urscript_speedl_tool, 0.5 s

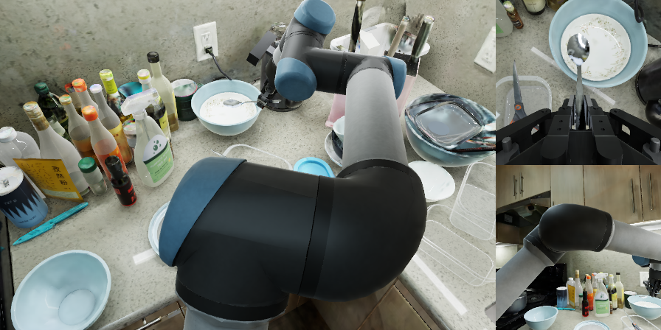R 40 575 722, -31 91 27, 47 -10 88, 11. Camera 766, 0 76 66, 100 0 0

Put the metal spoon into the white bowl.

speedl(in_tool([-0.245, -0.052, -0.117, -0.34, -0.13, 0.87]), a=5)
rq_move(255)
